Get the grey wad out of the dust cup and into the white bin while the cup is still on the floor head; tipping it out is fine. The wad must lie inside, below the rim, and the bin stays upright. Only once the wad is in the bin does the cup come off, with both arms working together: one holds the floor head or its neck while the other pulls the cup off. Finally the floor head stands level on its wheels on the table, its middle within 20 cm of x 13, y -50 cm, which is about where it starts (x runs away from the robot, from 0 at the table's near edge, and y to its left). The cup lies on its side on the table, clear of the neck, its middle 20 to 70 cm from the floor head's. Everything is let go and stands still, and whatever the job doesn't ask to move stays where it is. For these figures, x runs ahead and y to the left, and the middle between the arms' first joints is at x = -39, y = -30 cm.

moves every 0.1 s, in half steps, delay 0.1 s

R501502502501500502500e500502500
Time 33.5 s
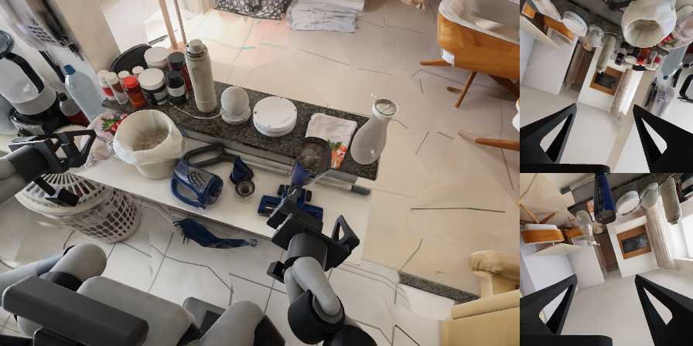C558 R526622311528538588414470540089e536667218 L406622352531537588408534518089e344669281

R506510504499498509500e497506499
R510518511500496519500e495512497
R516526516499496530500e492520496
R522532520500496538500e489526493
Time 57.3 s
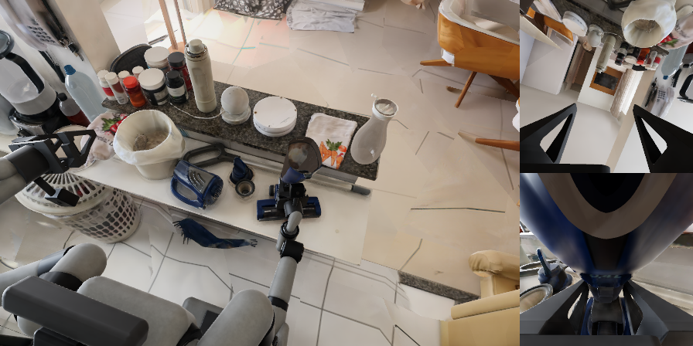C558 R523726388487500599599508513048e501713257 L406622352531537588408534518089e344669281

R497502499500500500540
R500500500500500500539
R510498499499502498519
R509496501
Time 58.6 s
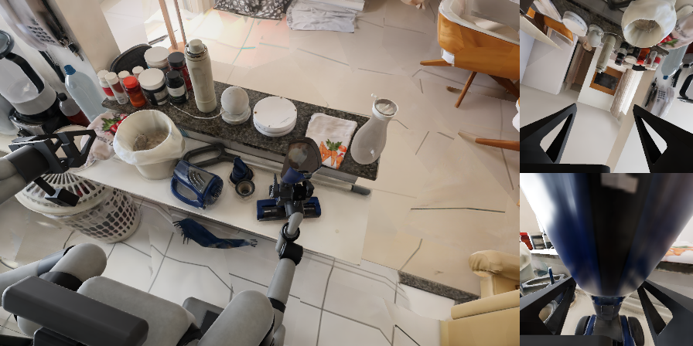C558 R523714386488480597599507514090e498713257 L406622352531537588408534518089e344669281

R503448495518502504460
R501486497507500502460
R497502499500500500460
R497500499500500500460
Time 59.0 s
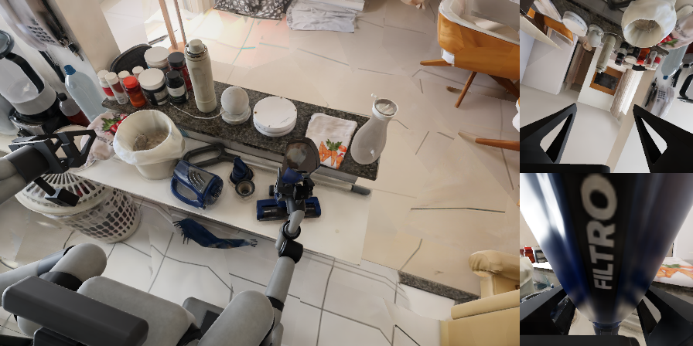C558 R524705385489470595599507514073e497714257 L406622352531537588408534518089e344669281

R497502499500500500460
R497500499500500500460
R507502502499494511490
R518504503499486523490
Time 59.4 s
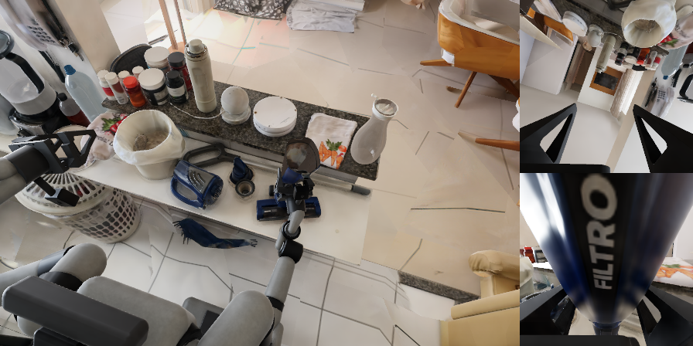C558 R524705385489470595599508514073e497714258 L406622352531537588408534518089e344669281

R523504505498484526490
R519504506496488520490
R515502506497490518490
R515504506499490515490
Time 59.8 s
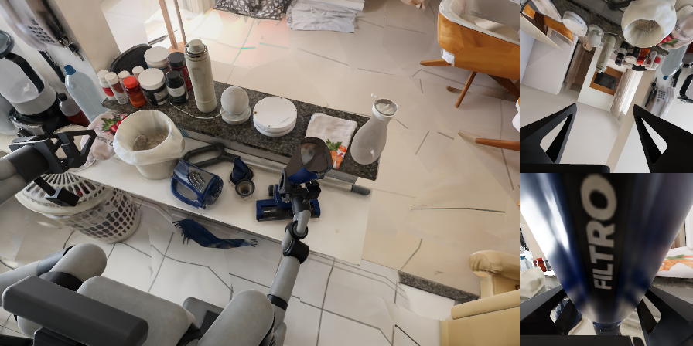C558 R528706385486468594595523522073e498713259 L406622352531537588408534518089e344669281

R513504508499490515490
R515504508497490516490
R511504507498492513490
R506502504498496507490
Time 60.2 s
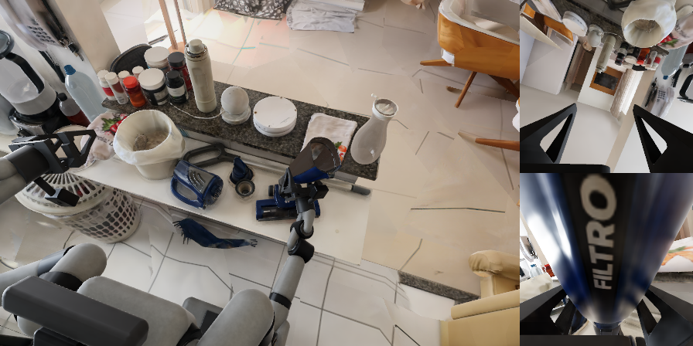C558 R530707386483467593590533528073e500712260 L406622352531537588408534518089e344669281

R503502503
hold
hold
hold
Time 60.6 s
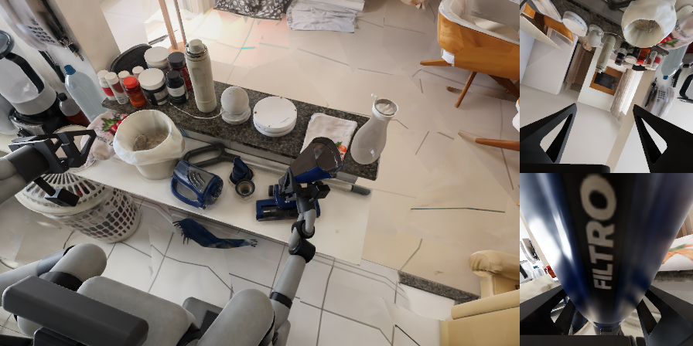C558 R531707386483467593589535529073e500712261 L406622352531537588408534518089e344669281

hold
hold
Le500500500
L501498504499502496500e501500502
L503498508497504491500e499502504
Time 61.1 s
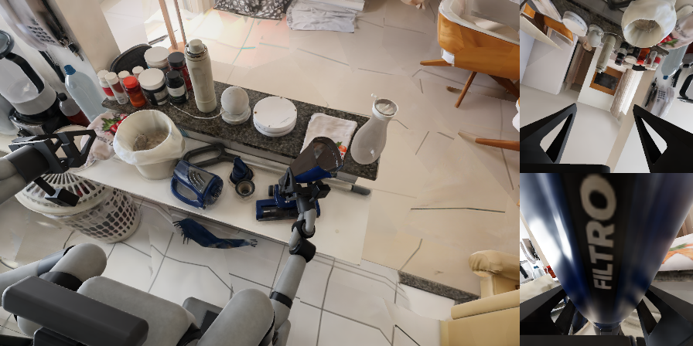C558 R531707387483468593589535529073e500712261 L406622352531537588408534518089e344669281

L502496512493506485500e501504508
L500490513494506481500e501504510
L501484515492508477500e502504512
L504484518491510473500e503506516
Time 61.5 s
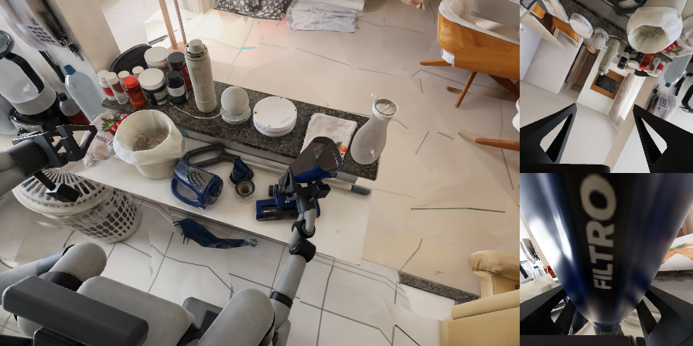C558 R531707387483468593589535529073e500712261 L407623354537539584412543519089e345670282

L505482522490512470500e504508518
L504480524489512466500e504508520
L503478528487512462500e505508522
L502476531484514459500e506510523
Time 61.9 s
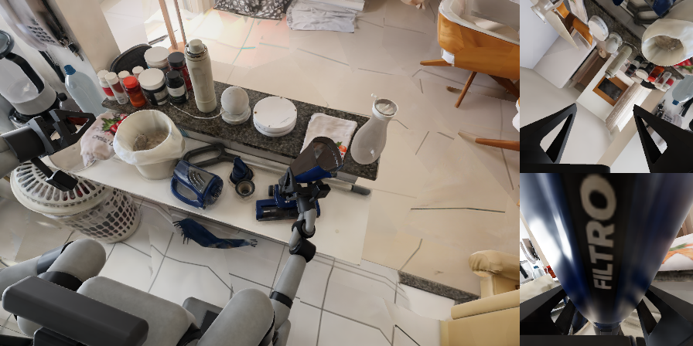C558 R531707387483468593589535529073e500712261 L408621360551537577424562520089e345671286

L503476535484514457500e506510525
L503472539485514454500e507510527
L503474541482514453500e510510528
L501474546482514451500e510510530
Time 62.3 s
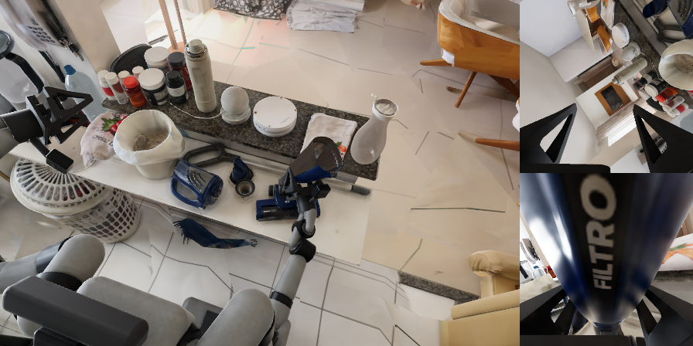C558 R531707387483468593589535529073e500712261 L409618368568529567448584516089e346673291

L504476551479514450500e511510534
L506480555477514449500e514510535
L509482558477514449500e515508537
L512486561477514449500e516508537
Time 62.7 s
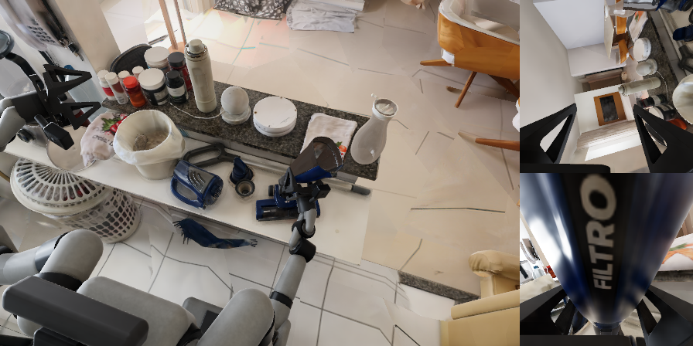C558 R531707387483468593589535529073e500712261 L411616379582514556481598504089e349675297

L518494566473514452500e519506538
L522500566472512453500e522506539
L531504568470510455500e522504539
L541514566467510458500e524502540
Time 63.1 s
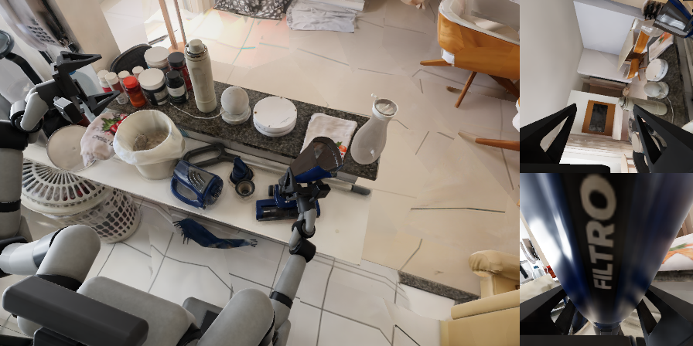C558 R531707387483468593589535529073e500712261 L416618393588496547513598483089e352677305

L551520565466510461500e526500540
L561528562465510463500e528498539
L572536556464510468500e528496539
L580544549464510474500e530494539
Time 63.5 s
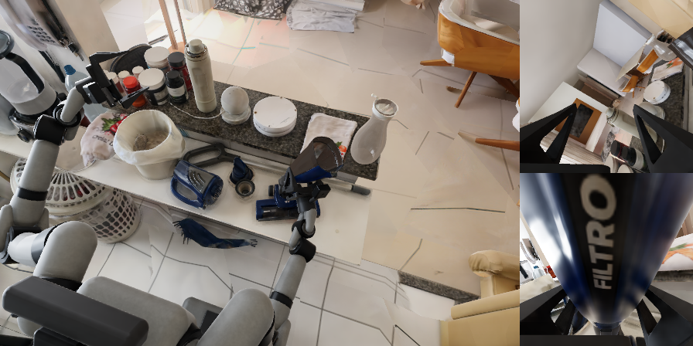C558 R531707387483468593589535529073e500712261 L428626406589486543534583456089e357677312

L589548540463510479500e531492536
L595554532463508483500e531490536
L602562521462508487500e530490534
L606568509463508491500e532488532
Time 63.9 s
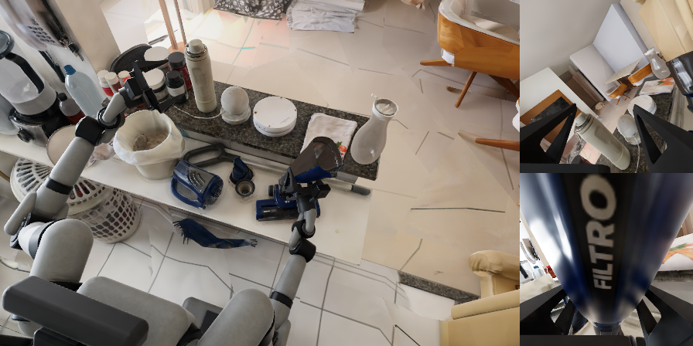C558 R531707387483468593589535529073e500712261 L447640413590486541540563433089e363676319

L607572498465508497500e531488530
L605574486468508500500e530486528
L599574475470506504500e529484524
L596578466472506510500e527484523
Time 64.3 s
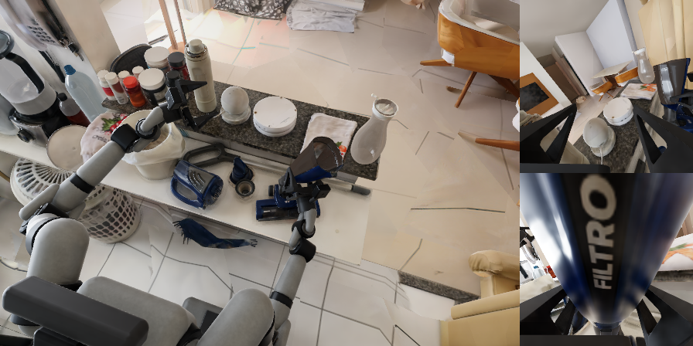C558 R531707387483468593589535529073e500712261 L469657411593495538536543417089e369674324

L588578460475506513500e526482521
L580578454477506514500e525482519
L570578451480506515500e525484517
L561576448482506516500e522484516
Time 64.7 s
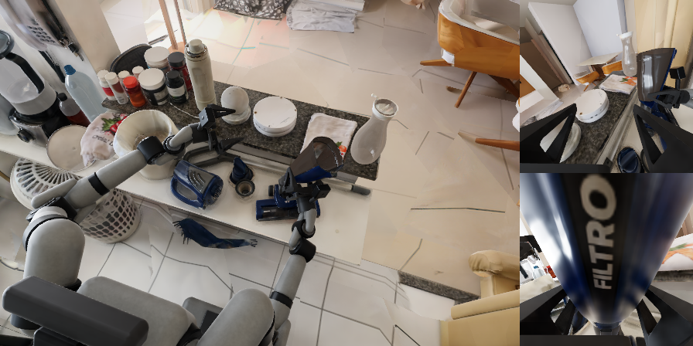C558 R531707387483468593589535529073e500712261 L486676401594511532528530409089e374671328

L551572449484504516500e522484514
L540566451489504516500e518484511
L531560454491504516500e516486509
L524554458492502515500e513486508
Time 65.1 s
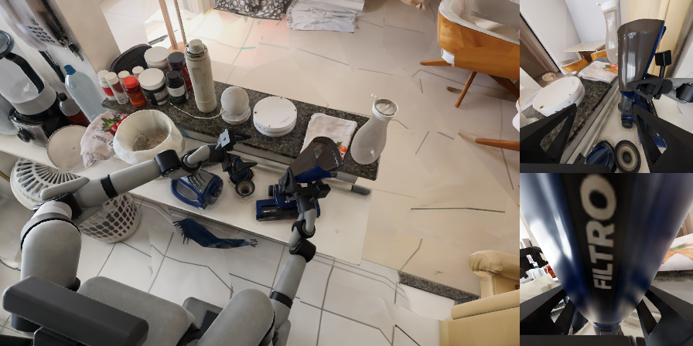C558 R531707387483468593589535529073e500712261 L496692390593526526521522405089e377668330

L518548465494502515500e513488508
L513540470496502512500e511490507
L508530478497502509500e508492506
L506520485498500507500e508494504
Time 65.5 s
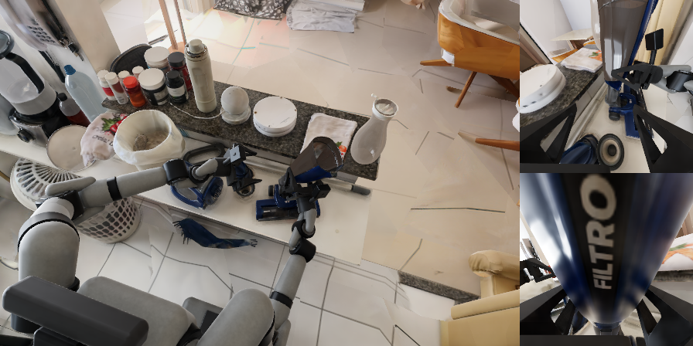C558 R531707387483468593589535529073e500712261 L499702382591536523516520403089e379666331

L504510492e505494503
Le503496503
hold
L499498504
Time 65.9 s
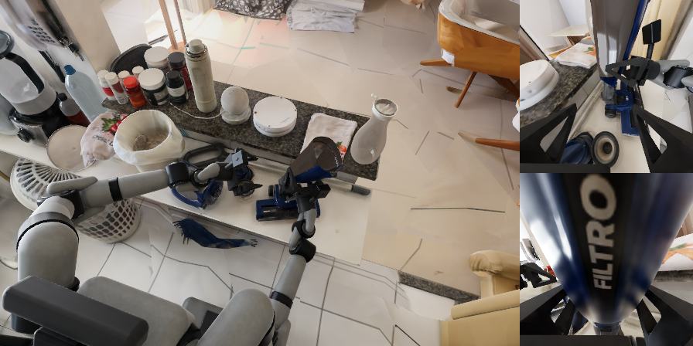C558 R531707387483468593589535529073e500712261 L500705380590538522516519403089e380666332

L501498504
hold
hold
hold
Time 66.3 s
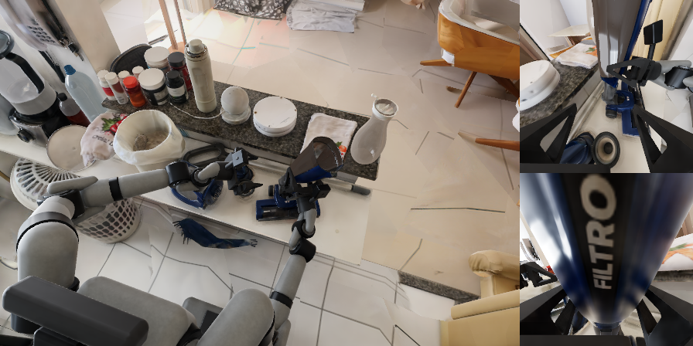C558 R531707387483468593589535529073e500712261 L500704381590538523516520403089e381666332

hold
L516526505499500503476
L532550508499500503476
L534548501500502500487
L541548497
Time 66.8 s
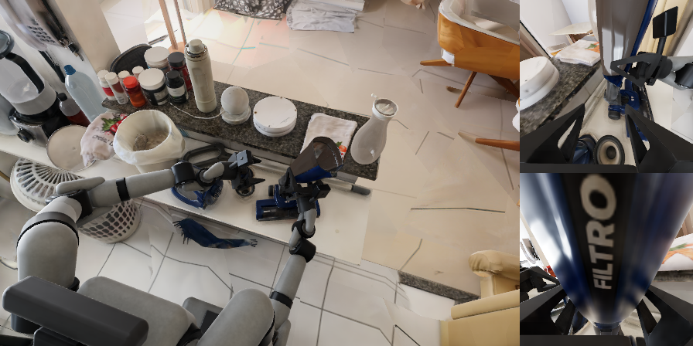C558 R531707387483468593589535529073e500712261 L503709383589539524518520404064e385668332

L547554501
L542546499
L547536501
L549532509
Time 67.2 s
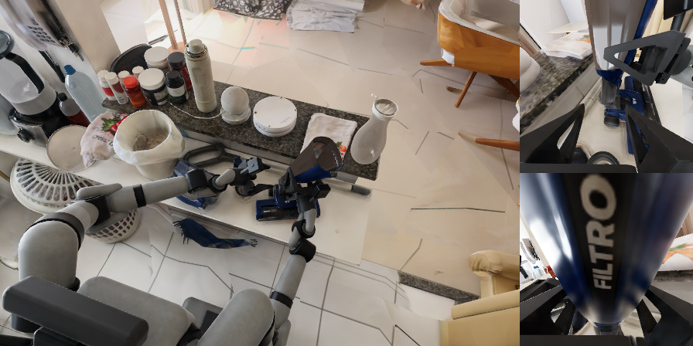C558 R531707387483468593589535529073e500712261 L511719384589539524517520404064e394674332

L548534505
L532520494
L524514496
L524512503
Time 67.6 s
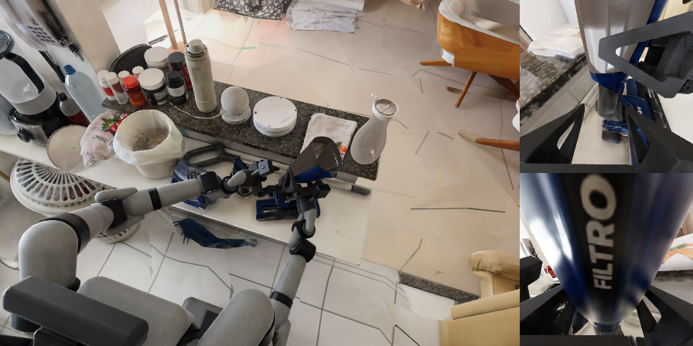C558 R531707387483468593589535529073e500712261 L518723386589538523517520403064e403678332

L524516503
L526512496
L518510498
L515510499
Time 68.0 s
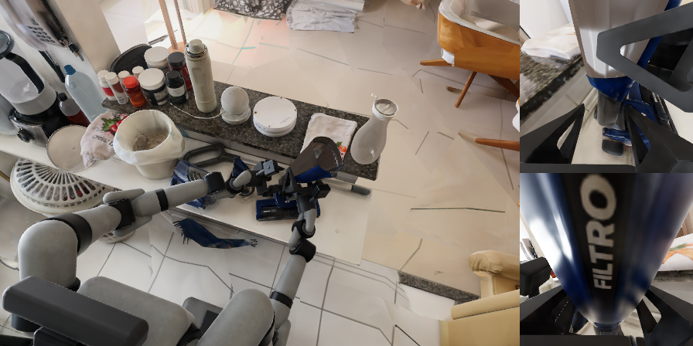C558 R531707387483468593589535529073e500712261 L522725387589538524517520404064e408679331

L515510499
L514512497
L514510497
L509508497
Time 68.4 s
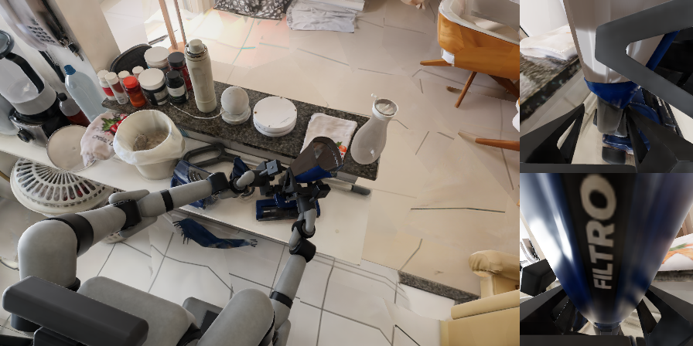C558 R531707387483468593589535529073e500712261 L525727388589538524517520404064e411679331

L503506497498502501460
L501504496498502501460
L496504501500500500460
L496500508502498499460
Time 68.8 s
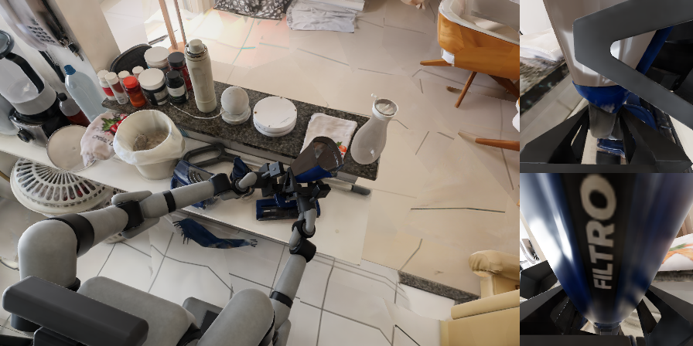C558 R531707387483468593589535529073e500712261 L526728386590539521515519403043e413680331

L496500508502498499460
L496500508500498500460
L496500508
L497498505
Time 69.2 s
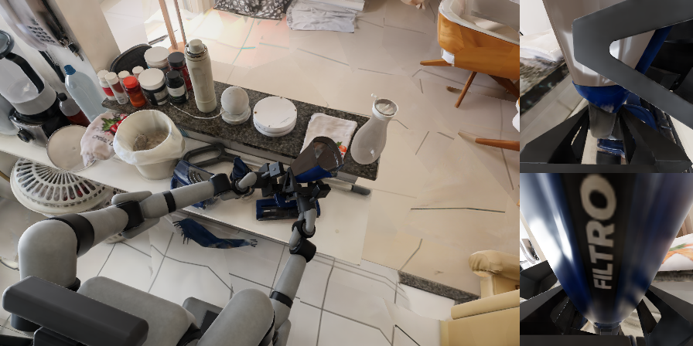C558 R531707387483468593589535529073e500712261 L527728386590538521515519403043e413680331

L496500506
L498498507
L499496504
L497498505
L497498505
L499498504
L499498504
L497498505
L497500505
L499498504
L499498504
L497500503
L497500505
L499498504
R501492497504500499490 L497504505
R504486494505502496490 L494510506
R506478494509502495490 L490514508
R509470491511504494490 L488516508
R513462489513504494490 L486520509
R515454489515504493490 L482524510
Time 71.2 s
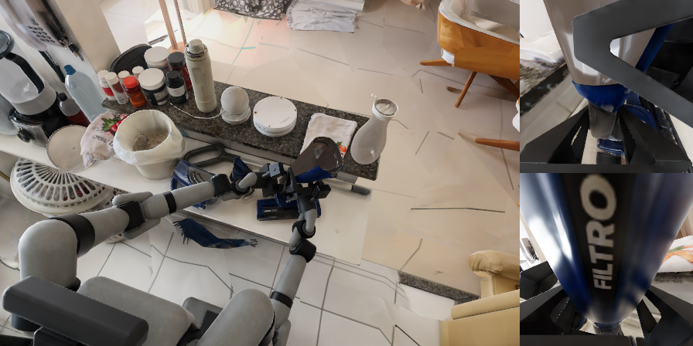C558 R531707386483467593590534528073e500712261 L527727386591537521514520403043e413680330

R519446487515504493490 L480524511
R521438487515504493490 L479526511497496505490
R524430490509502497490 L481518513497496505490
R525430494503498501490 L483512512497496505490
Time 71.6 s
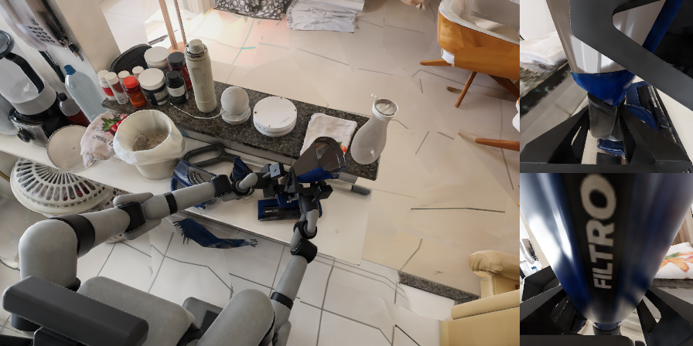C558 R533702385484464592591532528073e501712260 L528727386591536520514520403043e414681330

R520452497492496503490 L491506503
R516462499492498503490 L493504498
R516464497496500501490 L495504497
R510468499 L498502494
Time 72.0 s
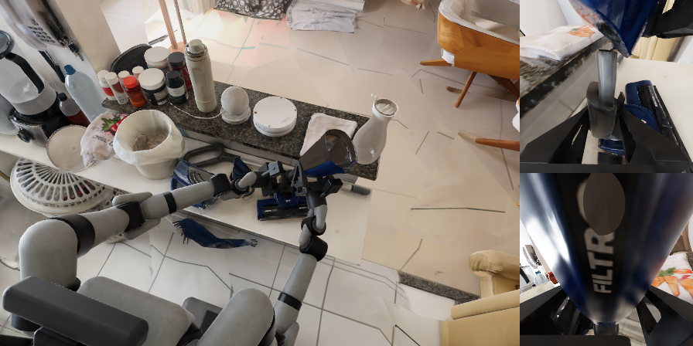C558 R537694384483467593589535529073e504711259 L526728387590537522516519403043e413680330

R508470499 L500504494
R510472499 L500502494
R508472499501500497490 L502502493
R508472499 L500502494
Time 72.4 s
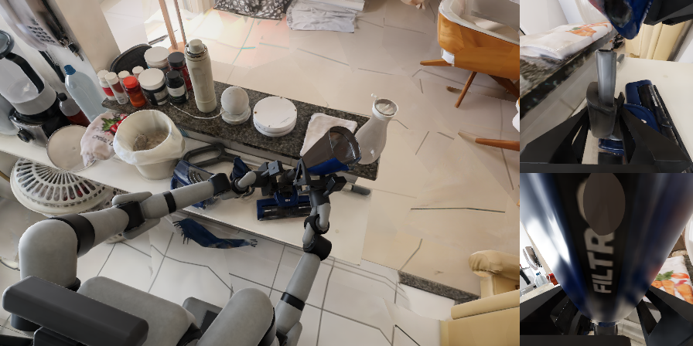C558 R539691384483468593589536528073e505711259 L526728387590537522516519403042e413680330

R508470499502500499490 L502502493
R506474500 L500500494
R502480499 L502500493
R502486499 L503500495
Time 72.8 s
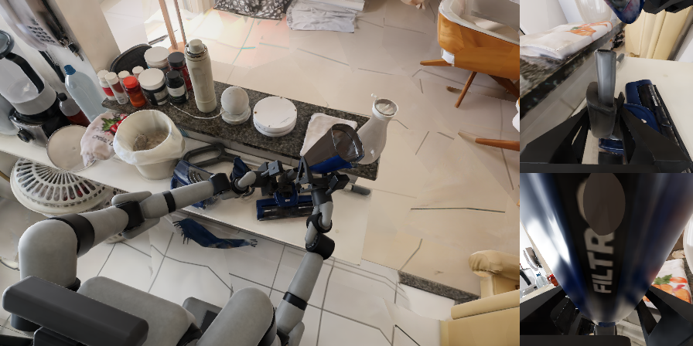C558 R540688384483468593589536529073e506710259 L526728387590538522516519403042e413680331

R502486499 L503500495
R502488499 L503500495
R502488499 L503500497
R502490499 L503500497
R501492502
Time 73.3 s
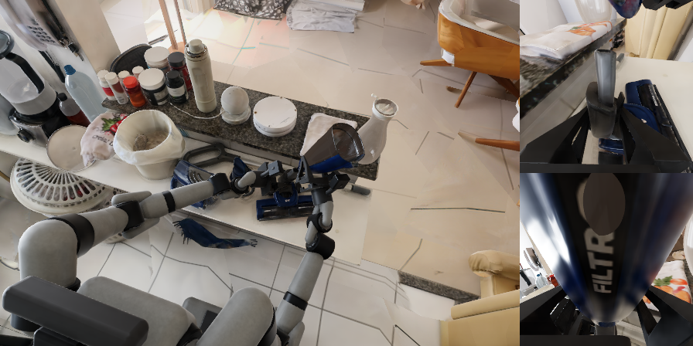C558 R540687384483468593589535529073e507710259 L526728387590538522516519403042e413680331

R501496502
hold
hold
hold
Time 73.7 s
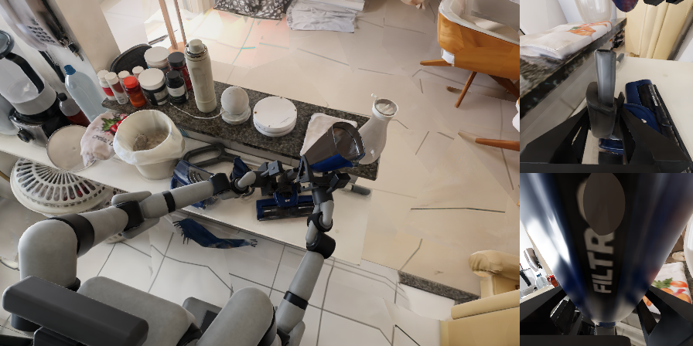C558 R540687384483467593589535529073e507710259 L526728387590538522516519403042e413680331

R508506478485500492490 L499500498500500500528
R513512456470502485490 L499500498500500500528
R523518442463504479490 L499502498500500500526
R517530444464504480490 L499496504500498500507
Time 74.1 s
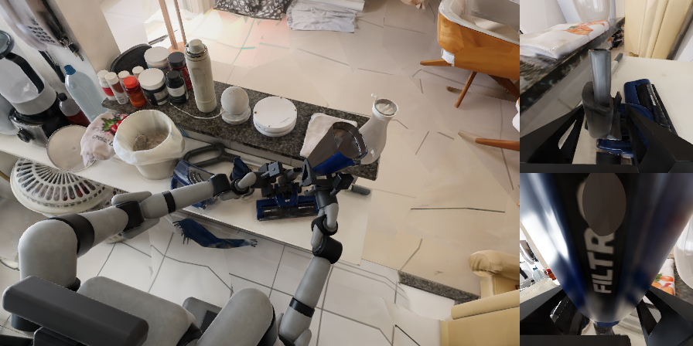C558 R542686379482480596592532523073e510709254 L526728386590538522515519403065e412680331

R515536451465502484490 L473484496
R516532454468502485490 L448470490
R512524466475502489490 L442478496
R514524466476504491490 L435480503
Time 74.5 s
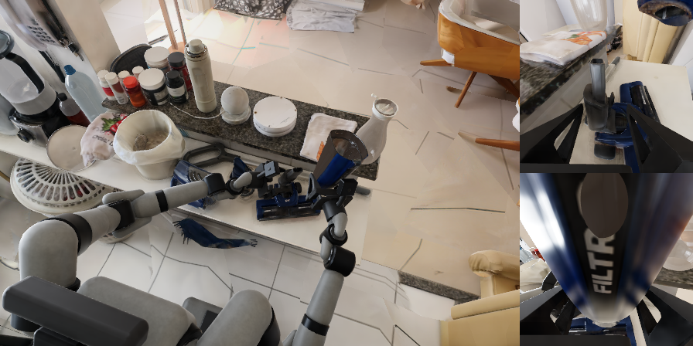C558 R546691369483505598595526515073e516706245 L522723384590537521515518403069e405679331

R517530463472504491490 L439468495
R518526466474504492490 L450464496
R517526469474504492490 L448462503
R520530466472504492490 L446460495
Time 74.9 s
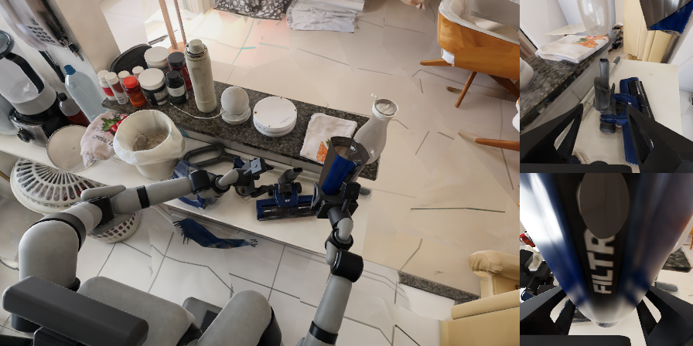C558 R549695363487523597597522508073e520703241 L512717382590538521515518403069e394675332

R521526470475504494490 L453462497
R521530470475504494490 L454458501
R524534465470506493490e530472484 L452452495
R530526469477506493490e529474486 L459456497
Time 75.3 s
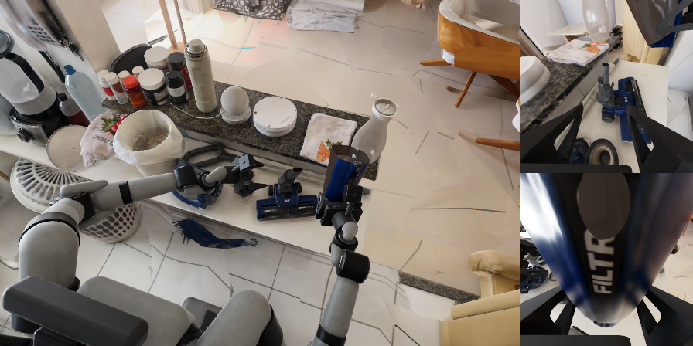C558 R553701357491540591598519502073e524700239 L503709380590538521515518403069e384669332

R528532470475504494490 L461452503
R533544466469506496490 L460446499
R534538470473506496490 L466446501
R537534473473506494490 L480472509
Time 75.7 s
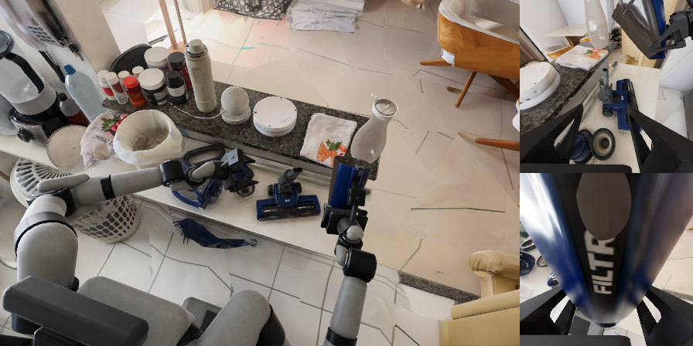C558 R558707351495557582599515496073e529695237 L497699378590538521515518403069e376662331

R542546467464508493490 L491494509
R542556467460508492490 L497500505
R537556471460508494490 L497502503
R532556477460510494490 L497500503
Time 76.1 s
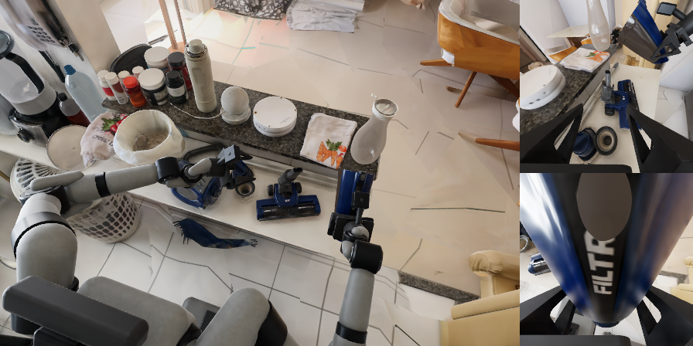C558 R564717345500575566599510489073e535690240 L495697378590538521515519403069e375659331

R530556482460510494490 L497500503
R523556488461510496490e525466549
R524552490465512497490e519468551
R519528494478508499490
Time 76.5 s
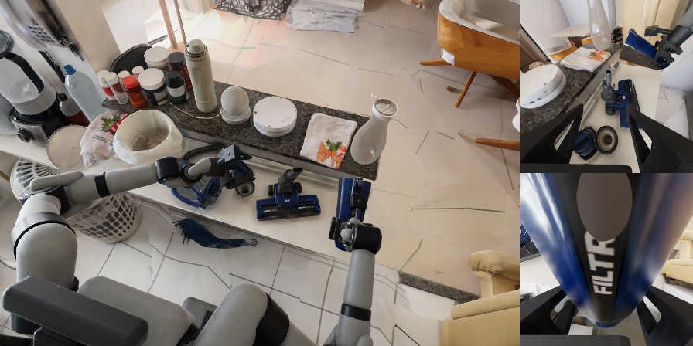C558 R567730341505590542598504481073e539685248 L495697379590538522516519403069e375659331

R514522497483508499490
R508530497481508500490
R503536497481508500490
R505528496485506501490
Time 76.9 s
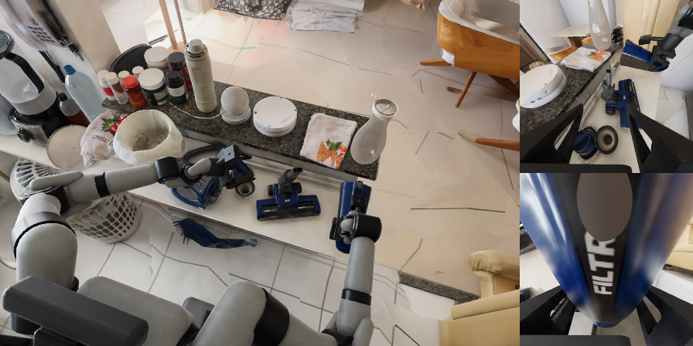C558 R569736340506595529597501476073e540682255 L495697379590538522516519403069e375659331

R508516499489504499490e504484520
R508514497493502498490e508484510
R506514498
R509514497
